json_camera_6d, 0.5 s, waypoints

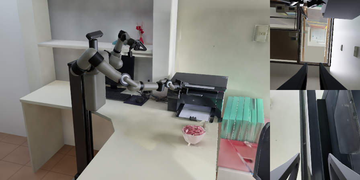R 386 -25 1965, 87 -2 49, -13 95 27, 44. L 72 -301 1949, 86 48 -19, 35 -28 89, 18. Camera 884, 0 -94 -34
{"right": {"position": [0.386, -0.025, 1.965], "rotation": [0.475, 0.302, -0.827, -0.133, 0.953, 0.272], "gripper": 0.044}, "left": {"position": [0.072, -0.301, 1.949], "rotation": [-0.375, 0.834, 0.405, 0.351, -0.277, 0.894], "gripper": 0.018}}

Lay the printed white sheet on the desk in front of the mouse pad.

{"right": {"position": [0.386, -0.025, 1.965], "rotation": [0.472, 0.298, -0.830, -0.128, 0.954, 0.270], "gripper": 0.000}, "left": {"position": [0.072, -0.301, 1.949], "rotation": [-0.375, 0.834, 0.405, 0.351, -0.277, 0.894], "gripper": 0.017}}
